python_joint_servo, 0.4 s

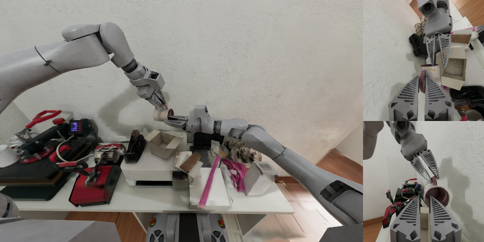R joints -52 -44 -30 -117 46 -20 29, 382 104 386, 36 93 -9, 93 -36 0, 33. L joints -16 68 66 -125 -6 33 -74, 433 138 452, 46 -32 -83, -78 31 -55, 20. Base. Camera -115 25 703, 84 2 -54, 1 -100 -1
right.servo_j([-0.907, -0.767, -0.515, -2.038, 0.805, -0.345, 0.509])
right.gripper.move(0.033)
left.servo_j([-0.284, 1.184, 1.151, -2.174, -0.113, 0.568, -1.289])
left.gripper.move(0.020)
base.move(0.000, 0.000, 0.000)

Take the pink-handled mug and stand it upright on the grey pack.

right.servo_j([-0.880, -0.728, -0.541, -2.017, 0.785, -0.357, 0.499])
right.gripper.move(0.034)
left.gripper.move(0.015)
